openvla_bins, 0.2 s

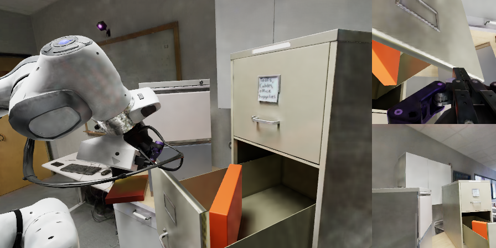R -95 98 549, 24 63 74, -92 -9 38, 0. Camera 675, -6 -98 -21

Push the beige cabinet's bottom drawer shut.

132 142 116 124 133 130 0
